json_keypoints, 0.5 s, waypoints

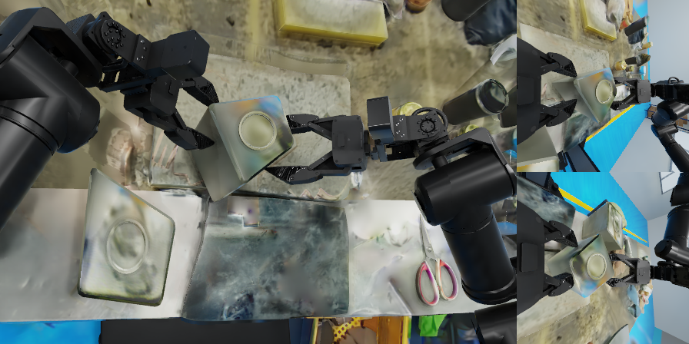R 482 -27 231, 6 80 -60, 99 -10 -3, 58. L 527 68 231, -19 -73 -65, -97 22 3, 57. Camera 321 201 894, 18 -29 -94, -7 -96 29
{"right": {"points": [474.2, -122.8, 302.7, 442.8, -23.2, 231.9, 520.6, -31.3, 229.2]}, "left": {"points": [549.7, 156.0, 309.6, 489.8, 76.6, 232.4, 564.4, 59.5, 230.0]}}

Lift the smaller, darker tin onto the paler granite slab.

{"right": {"points": [535.8, -77.9, 318.6, 495.7, 15.3, 244.7, 568.6, 17.5, 244.1]}, "left": {"points": [576.9, 167.7, 323.3, 528.9, 84.3, 243.3, 598.8, 74.6, 242.7]}}
